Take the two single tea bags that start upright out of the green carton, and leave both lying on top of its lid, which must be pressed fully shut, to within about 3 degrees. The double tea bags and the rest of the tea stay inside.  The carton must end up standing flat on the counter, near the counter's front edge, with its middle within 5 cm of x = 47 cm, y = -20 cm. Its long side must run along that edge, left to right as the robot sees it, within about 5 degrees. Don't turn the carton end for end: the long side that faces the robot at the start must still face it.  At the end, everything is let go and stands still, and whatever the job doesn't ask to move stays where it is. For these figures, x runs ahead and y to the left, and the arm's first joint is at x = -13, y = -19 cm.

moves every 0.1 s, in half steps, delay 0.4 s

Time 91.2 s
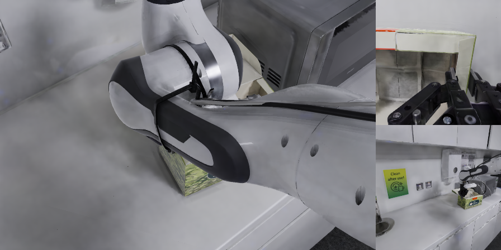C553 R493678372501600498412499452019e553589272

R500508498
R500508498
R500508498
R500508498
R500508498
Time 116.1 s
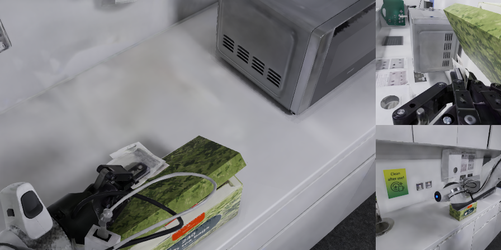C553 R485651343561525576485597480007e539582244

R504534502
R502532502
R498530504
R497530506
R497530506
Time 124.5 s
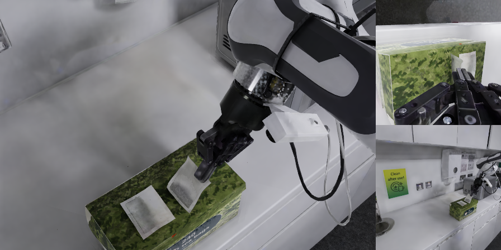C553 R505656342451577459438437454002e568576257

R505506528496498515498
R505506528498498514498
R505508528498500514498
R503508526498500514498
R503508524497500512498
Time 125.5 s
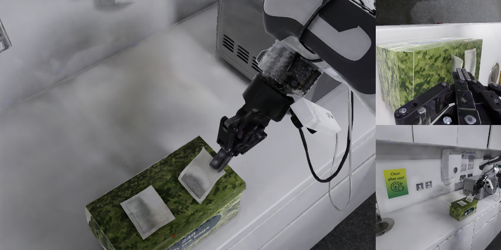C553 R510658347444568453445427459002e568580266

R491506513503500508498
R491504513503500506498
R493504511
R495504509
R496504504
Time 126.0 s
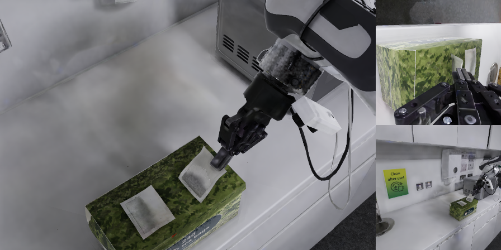C553 R510658348444568452447426459002e568581267

R498504502
hold
hold
hold
hold
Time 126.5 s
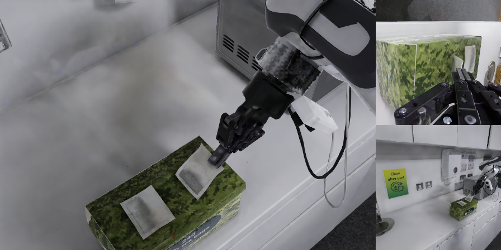C553 R509658349442567453448426458002e567582268

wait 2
R500502500500500500516
R500502500500500500516
R500502500500500500513
R500496498
R500490498
R500486498
R500488496
R499490494
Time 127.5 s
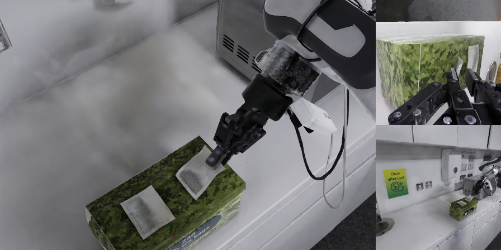C553 R509660350443567453448426458018e567582269

R501492494
R501494492
R501496492
R510494501498500500507
R521492508498500500507
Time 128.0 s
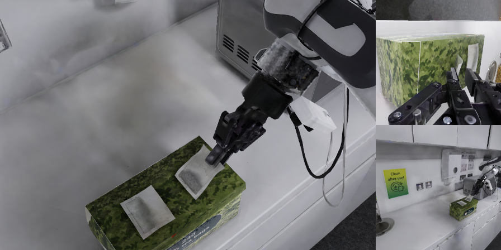C553 R509659350443567453448426458018e567582269

R526480513503500494519
R528466517507500489513
R513450509516500478524
R500438498521498468515
R487432491524500461527
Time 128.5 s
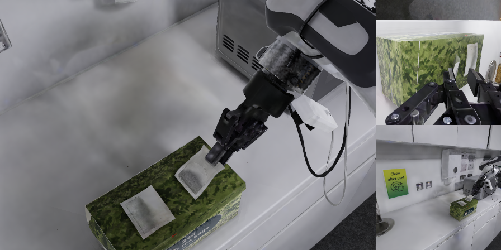C553 R510658351442567454448426457028e568582267

R477432491530502458519
R477434492530504458524
R479438494532504460515
R488462501523504471514
R497482506514504482506
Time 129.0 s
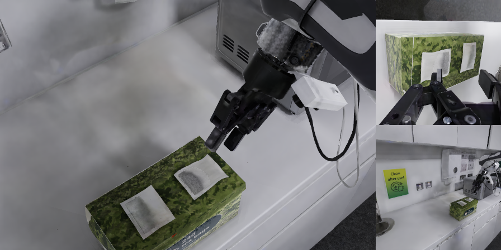C553 R510647351454580462439440448064e568578262

R505502511507504489500
R510514517503504492500
R508516515501504494500
R506514515501504494500
R504512514
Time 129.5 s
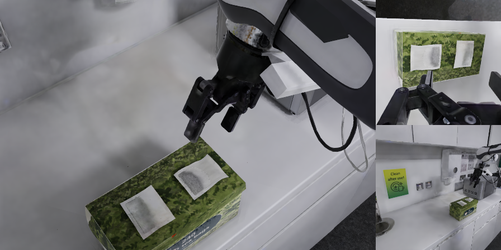C553 R506637348466590473431457442079e568574254

R501508510
R499504506
R498498504
R498496502
R498494502
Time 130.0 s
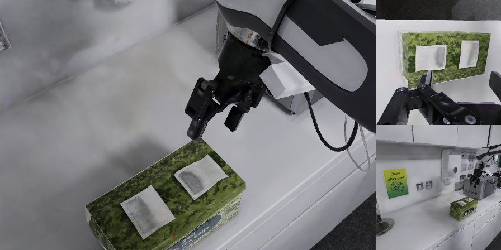C553 R507639350468591474429459443079e567575254

R498496500
hold
hold
hold
hold
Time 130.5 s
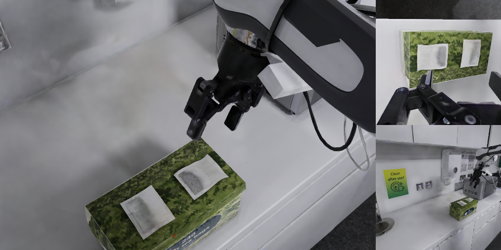C553 R507639350468591474429459443079e567575255

hold
hold
hold
hold
hold
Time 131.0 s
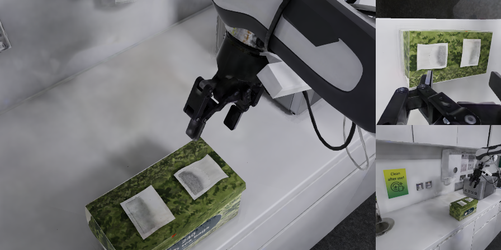C553 R507639350469591474429459443079e567575255

hold
hold
hold
hold
hold
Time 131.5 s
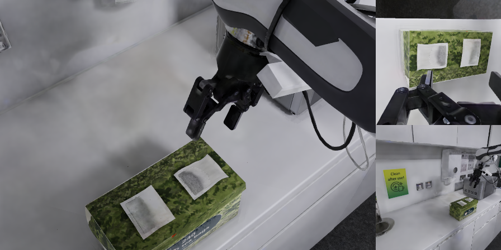C553 R507639350469591474429459443079e567575255

hold
hold
hold
hold
hold
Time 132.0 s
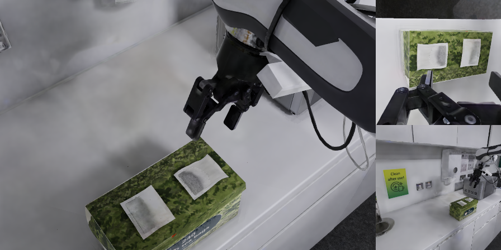C553 R507639350469591474429459443079e567575255

done
